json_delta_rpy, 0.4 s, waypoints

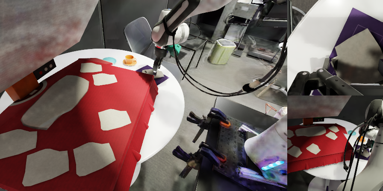R 579 -283 24, 1 3 -100, -15 99 3, 80. Camera 327 446 526, 29 -67 -69, -87 -48 10

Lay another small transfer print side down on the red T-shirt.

{"arm": {"position": {"x": -42.1, "y": -14.9, "z": 1.6}, "rotation": {"roll": -1.7, "pitch": 1.0, "yaw": 29.8}, "grip": 0.98}}
